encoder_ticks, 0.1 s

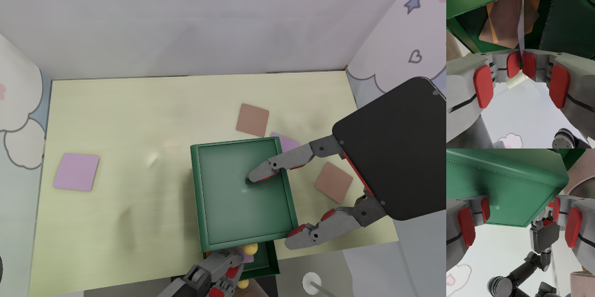R joints -46 104 -119 105 64 -119 -30, 274 -36 246, -26 61 -75, -94 -33 6, 106. L joints -147 -99 -79 -121 42 103 83, 167 19 92, 36 -71 -60, 84 -2 54, 11. Camera 285 102 629, 26 -14 -95, -11 -99 12
1522,3234,693,3243,2772,692,1706,106,381,921,1145,676,2521,3215,2992,11

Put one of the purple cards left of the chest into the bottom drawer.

1522,3234,693,3243,2772,692,1706,106,381,921,1145,677,2520,3215,2992,10
